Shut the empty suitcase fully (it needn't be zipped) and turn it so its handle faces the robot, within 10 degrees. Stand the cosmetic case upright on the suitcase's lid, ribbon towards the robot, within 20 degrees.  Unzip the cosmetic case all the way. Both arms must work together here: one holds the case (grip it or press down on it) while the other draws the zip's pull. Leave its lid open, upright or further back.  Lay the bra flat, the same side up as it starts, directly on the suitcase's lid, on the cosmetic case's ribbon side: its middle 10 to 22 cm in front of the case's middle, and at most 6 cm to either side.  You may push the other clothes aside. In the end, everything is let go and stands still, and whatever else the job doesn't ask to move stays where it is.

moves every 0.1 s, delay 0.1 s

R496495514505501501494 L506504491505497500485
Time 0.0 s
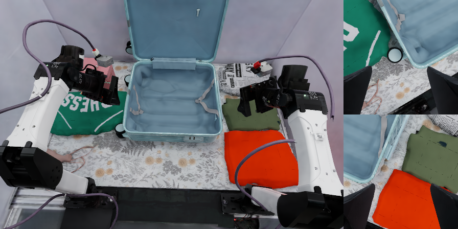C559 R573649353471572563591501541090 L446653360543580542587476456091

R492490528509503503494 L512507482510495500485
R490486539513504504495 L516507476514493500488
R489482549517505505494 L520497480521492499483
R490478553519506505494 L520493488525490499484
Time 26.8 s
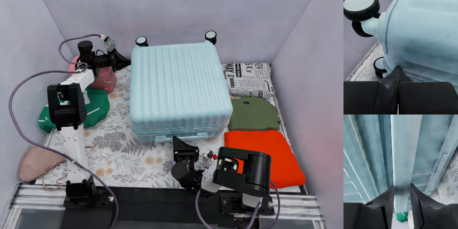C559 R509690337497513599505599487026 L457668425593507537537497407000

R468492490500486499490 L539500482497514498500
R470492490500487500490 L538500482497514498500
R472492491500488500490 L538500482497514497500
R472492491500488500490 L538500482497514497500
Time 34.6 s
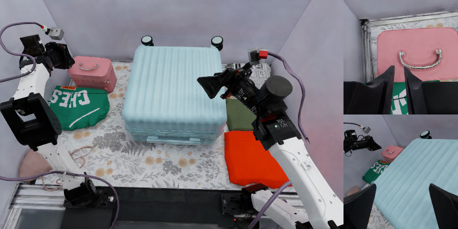C559 R529611357435496576569538562086 L391660420515547587599497485017

R502525538500490481500 L502507502
R502528539500489480500 L502507502
R502529535498490482500 L502507502
R503529540498490481500 L502507501
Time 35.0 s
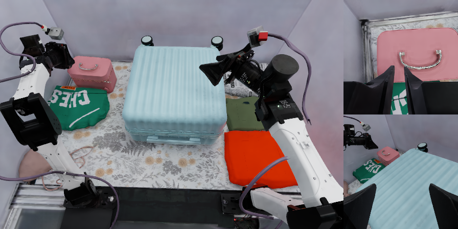C559 R531603366429494570568520571086 L391659420515547587599497485017

R503533540497489480500 L502508501
R503535537494491483500 L501508501
R505538539494491483500 L501508500
R505543536492492483500 L501508500
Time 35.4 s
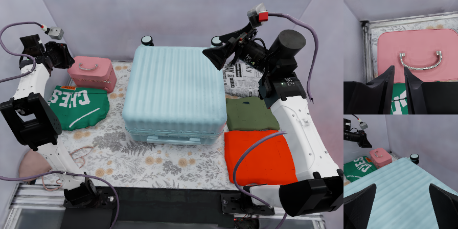C559 R532596375423494564564501577086 L391659420515546587599497485017

R505540537492492484500 L501506500
R504545531489494487500 L501503499
R504549528487495488500 L501502499
R504551525486495489500
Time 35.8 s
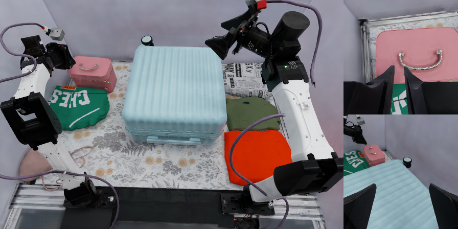C559 R533592381420497559559487579086 L391661420515547587599496485017

R505548527487495490500
R506549526486496491500
R505551525485497491500
R504551524484497492500
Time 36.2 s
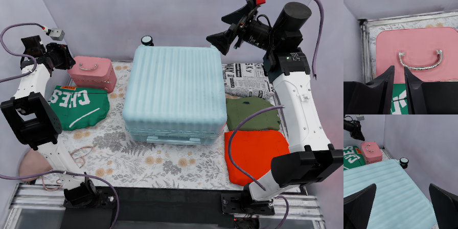C559 R533590384417499556555479581086 L391661420516547587599496484017

R504551523484497492500
R505552524484498493500
R506553523483498493500
R505554520482499495500
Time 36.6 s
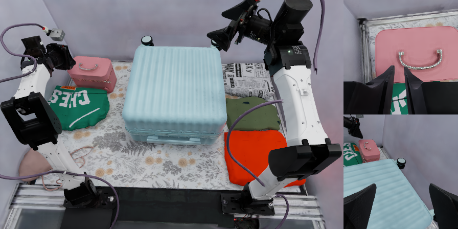C559 R533589387416500555553474581086 L391661420516547587599496484017

R504554518481499495500
R504555516481499496500
R504555516481500496500
R504554517481500497500
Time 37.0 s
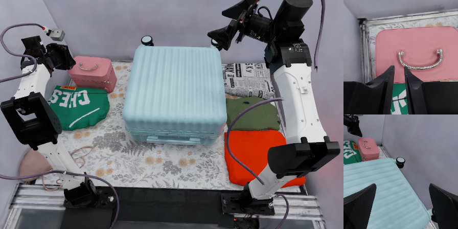C559 R534589387416501554552472581086 L391661420516547587599496484017

R504554517481500497500
R504552516481500497500
R502545511483500498500
R501531503487500498500
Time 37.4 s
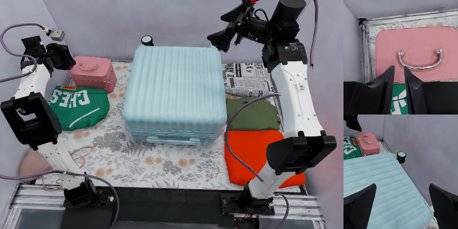C559 R535596392416507554552477583086 L391661420516547587599496484017

R500516496491499499500
R500509494494499500500
R499505495497500500500
R500501497
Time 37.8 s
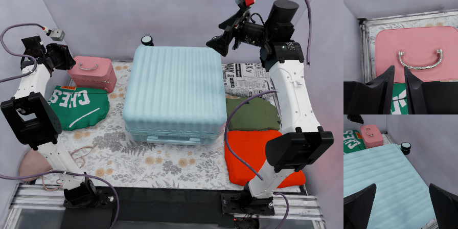C559 R535602392416512553551484585086 L391661420516547587599496484017

R500499498
R500496498
R500495498
R500495498
